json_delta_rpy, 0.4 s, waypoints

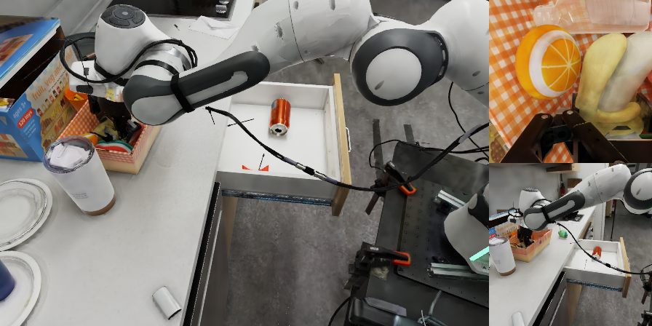R 875 141 217, 37 6 -93, -92 17 -35, 59. Camera 341 538 809, 26 -58 -77, -91 -40 0

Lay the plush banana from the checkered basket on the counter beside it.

{"arm": {"position": {"x": -30.7, "y": -4.9, "z": 87.7}, "rotation": {"roll": -0.3, "pitch": 0.2, "yaw": 0.1}, "grip": 0.14}}
